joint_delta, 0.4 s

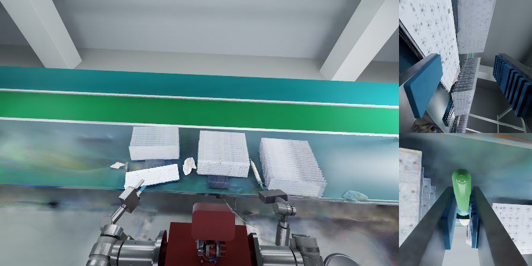R joints 107 -94 97 106 6 -80 -16, 432 -412 57, 69 12 -71, -16 99 1, 11. L joints -80 -106 42 -119 -73 75 -22, 406 398 109, 91 -37 -19, 23 5 97, 49. Camera -73 44 1178, 66 0 -75, 3 -100 3

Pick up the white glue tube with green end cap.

R632534455575499305575489 L500500500500500500500501
